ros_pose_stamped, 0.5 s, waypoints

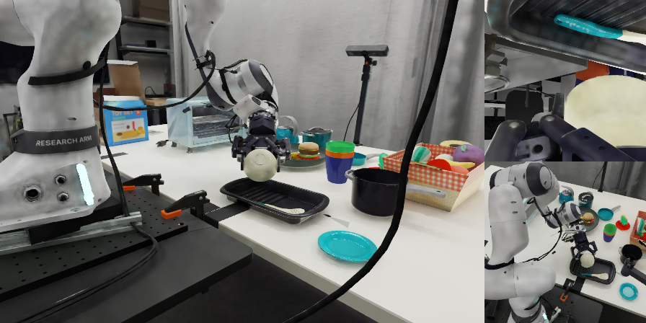R 361 -148 83, -65 -58 -49, 68 -74 -3, 82. Camera -133 -615 296, 66 70 -28, 73 -68 0
pose: {position: {x: 0.3609, y: -0.1483, z: 0.0834}, orientation: {x: 0.802, y: 0.320, z: -0.473, w: 0.173}}
gripper: {position: 0.0820}

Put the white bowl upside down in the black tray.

pose: {position: {x: 0.3616, y: -0.1453, z: 0.0580}, orientation: {x: 0.812, y: 0.298, z: -0.471, w: 0.172}}
gripper: {position: 0.0418}
